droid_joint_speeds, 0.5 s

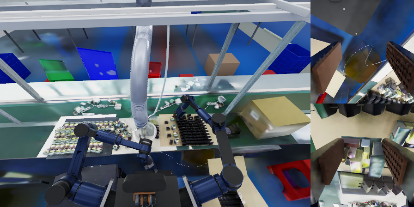R joints -3 68 -30 -53 -73 -82, 645 -256 82, 2 37 -93, -99 -12 -7, 45. L joints -32 83 -95 70 -66 -46, 167 -30 170, 9 -17 -98, 87 50 -1, 54. Camera -82 -44 1189, 65 -1 -76, -4 -100 -2

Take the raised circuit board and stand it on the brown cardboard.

[-0.15, 0.11, 0.07, -0.04, 0.14, -0.06, 0.48, 0.00, 0.00, 0.00, 0.00, 0.00, 0.00, 0.28]
